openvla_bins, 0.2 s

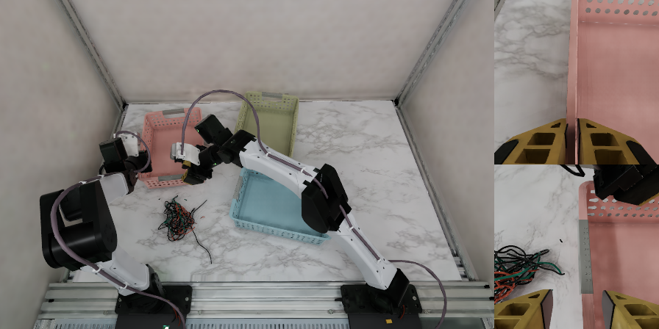R -190 24 837, -76 38 52, -10 -87 49, 36. L -354 -30 927, -5 -33 94, 99 -14 1, 5. Camera 834, -2 -54 -84

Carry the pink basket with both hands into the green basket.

128 128 128 128 128 128 99 128 128 128 128 127 128 0
